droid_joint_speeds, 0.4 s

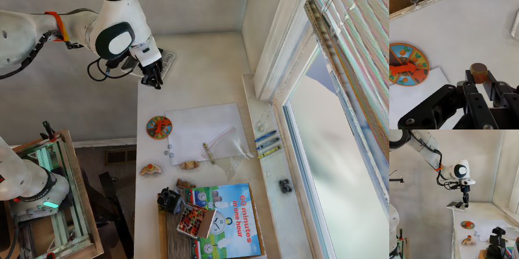R joints 23 -5 -8 -125 -14 126 63, 534 108 92, 14 -14 -98, 65 76 -1, 19. Camera 405 -465 850, 20 41 -89, 90 -43 1

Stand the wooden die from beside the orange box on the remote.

[0.09, 0.17, 0.13, 0.19, 0.05, 0.01, -0.27, 1.00]
